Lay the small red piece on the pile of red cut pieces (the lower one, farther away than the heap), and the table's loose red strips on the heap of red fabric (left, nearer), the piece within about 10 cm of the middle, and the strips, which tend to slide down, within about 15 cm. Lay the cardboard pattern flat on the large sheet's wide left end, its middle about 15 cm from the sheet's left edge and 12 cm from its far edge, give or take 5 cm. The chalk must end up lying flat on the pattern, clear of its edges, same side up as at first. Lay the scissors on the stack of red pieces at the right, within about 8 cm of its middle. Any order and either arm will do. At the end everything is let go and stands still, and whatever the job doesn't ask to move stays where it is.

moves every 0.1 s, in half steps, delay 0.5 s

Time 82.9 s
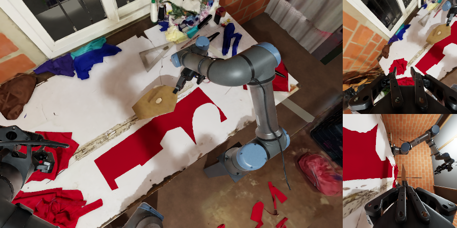C570 R489745361455501411503400498003 L405623272466581548588545487044

R429526350500466500498
R455520383501474498498
R474512428500484500498
R490508468500494500498
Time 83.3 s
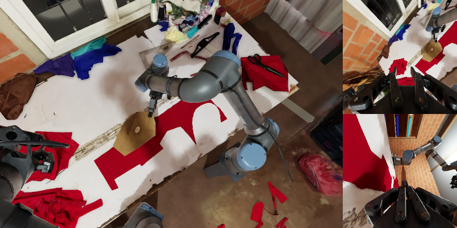C570 R461751327487500401503400499003 L405623272466581548588545487044

R496504491
hold
hold
hold
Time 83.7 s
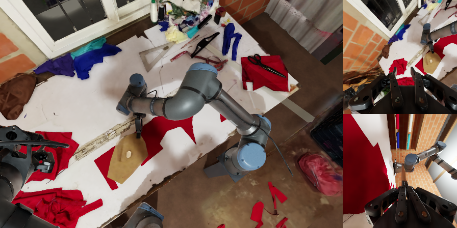C570 R451755304505501400503400499003 L405623272466581548588545487044

R500506500507498497498
R500512500514498497498
R500516500518500494498
R501516498517500496498
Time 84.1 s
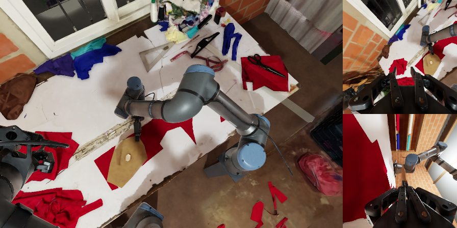C570 R450755303505500400503400500003 L405623272466581548588545487044

R501516498517500496498
R503516499517498496498
R500516500518500494498
R500516500518500494498
R501510498511500497498
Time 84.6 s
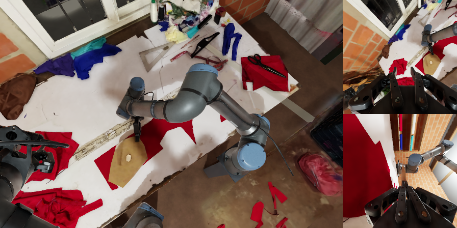C570 R450758303505509401500400491003 L405623272466581548588545487044

R503504499
R501502498500500500514
R500502500500500500508
R500502500500500500508
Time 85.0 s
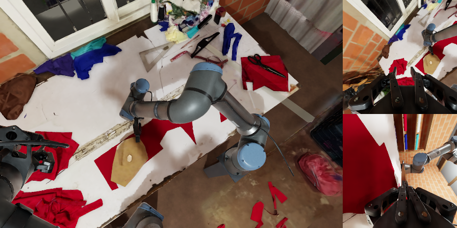C570 R450761303506520402498402480003 L405623272466581548588545487044

hold
hold
hold
hold
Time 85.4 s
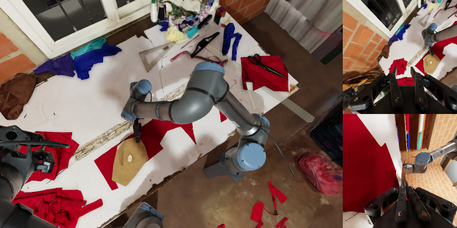C570 R450761303506522403497403478014 L405623272466581548588545487044

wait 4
R500510500511500502500
R499518502521500504500
R502524501530500505507
R501522503530498505507
R502522501531498503510
R502522501531500503500
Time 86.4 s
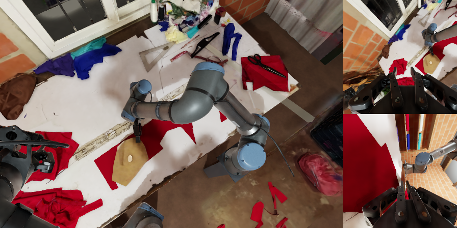C570 R450762303506523403498403477010 L405623272466581548588545487044

R502520504528500504507
R502520508526500504500
R500510519515500502500
R500502526507500500500
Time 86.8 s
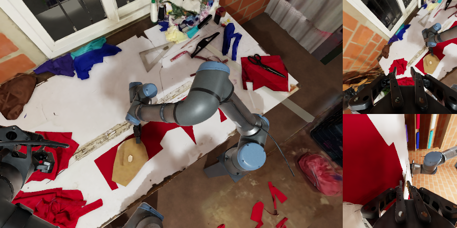C570 R450767304506541409501409459018 L405623272466581548588545487044

R499494532
R499496532
R501498522
R499498521
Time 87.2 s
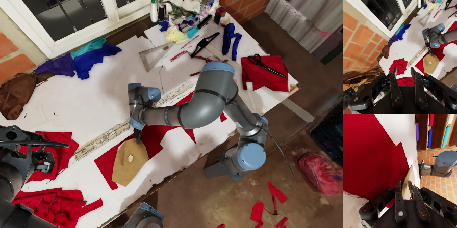C570 R450770306505556417503417444025 L405623272466581548588545487044

R502498520
R500496523
R502494520500500500505
R500492519500500500505
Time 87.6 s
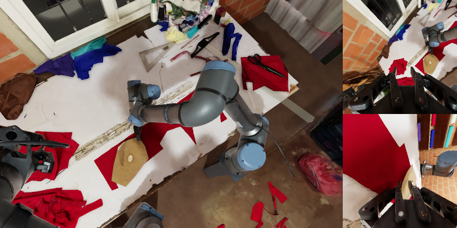C570 R450769310505556417503417444025 L405623272466581548588545487044

R501492517500500500505
R500492514
R501488517500502500508
R501482522500502500508
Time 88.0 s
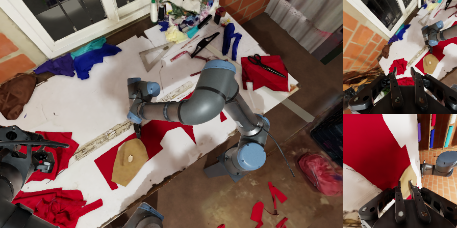C570 R450769313505556417503417444025 L405623272466581548588545487044

R500476523500500500515
R499472525500500500508
R499480516500500500507
R499490509
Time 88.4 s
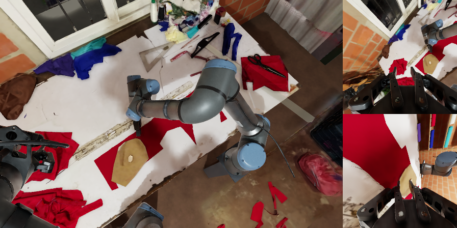C570 R450767316505556417503417444034 L405623272466581548588545487044

hold
hold
hold
hold
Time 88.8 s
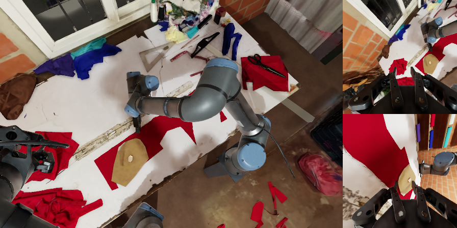C570 R449764320505556417502417445046 L405623272466581548588545487044

hold
R498482515502500501500
R490444546506500501500
R485396585512500503500
R490364607515500502500
R502364603516500501500
R508398571510500499500
R505450534
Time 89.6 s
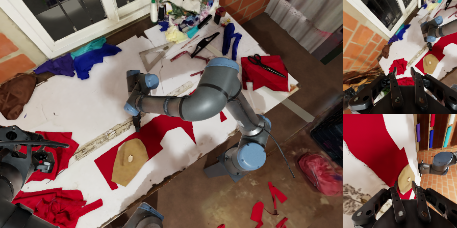C570 R449760322505557418503418443046 L405623272466581548588545487044

R502488508
hold
hold
hold
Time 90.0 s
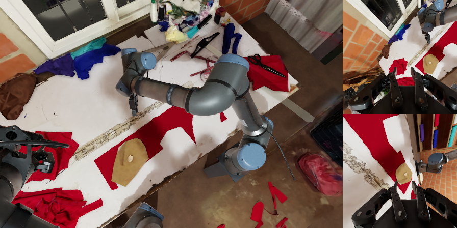C570 R448737340505564423503423436046 L405623272466581548588545487044

hold
hold
hold
hold
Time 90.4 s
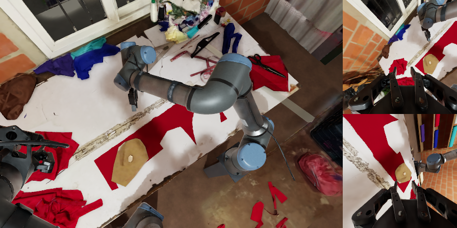C570 R448735341505564423503423436046 L405623272466581548588545487044

hold
hold
hold
hold
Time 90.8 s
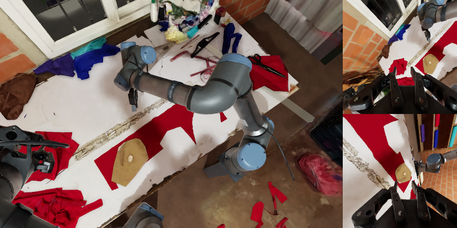C570 R448735341505564423503423436046 L405623272466581548588545487044

hold
hold
hold
hold
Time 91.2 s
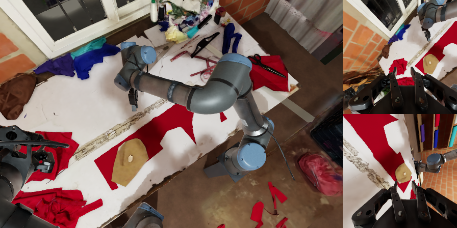C570 R448735341505564423503423436046 L405623272466581548588545487044

done
